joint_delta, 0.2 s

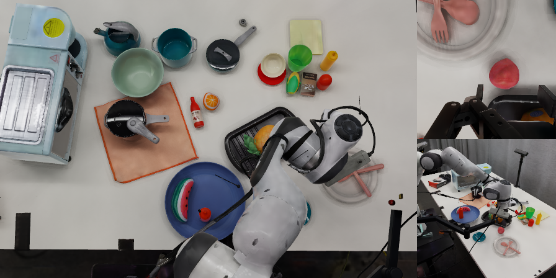R joints -26 33 -12 -99 9 131 -72, 537 -392 86, -1 0 -100, -50 86 1, 74. Camera 302 -82 1384, 21 1 -98, 2 -100 0

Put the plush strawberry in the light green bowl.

R499500500499501501500501
